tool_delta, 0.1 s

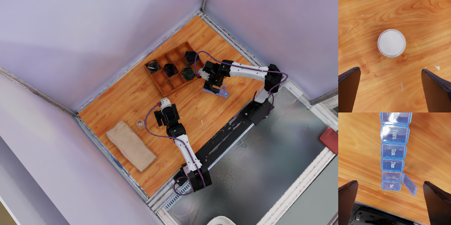R 306 1369 518, -14 99 -1, 26 5 96, 80. L -7 1317 315, -28 72 64, 91 0 41, 70. Camera 1467, 1 97 24, 100 -1 0

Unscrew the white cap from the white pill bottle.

R500500500500500500499 L496501502500499500499
